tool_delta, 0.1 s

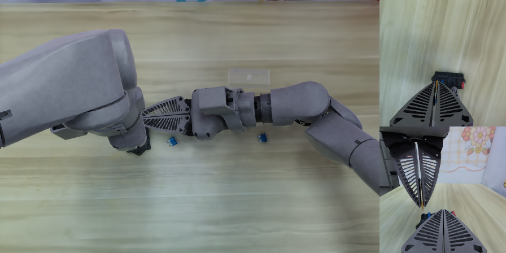R -89 739 216, -96 28 -1, -1 -1 100, 0. L -102 709 167, -1 100 0, -23 0 97, 4. Base. Camera 786, 2 96 26, 100 -2 0

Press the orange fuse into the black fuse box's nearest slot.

R496499501500500500500 L495499510500499507498 B500500500
